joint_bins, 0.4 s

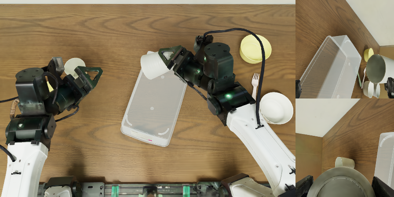R joints 20 78 56 -5 -23 58, 375 -47 252, 63 65 -43, -5 -52 -85, 62. L joints 3 58 47 -25 35 -47, 311 171 241, 69 -52 -51, 18 -56 81, 92. Camera 35 16 889, 32 -1 -95, 0 -100 1

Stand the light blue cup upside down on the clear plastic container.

136 149 165 82 162 82 157 144 126 126 104 101 177 254
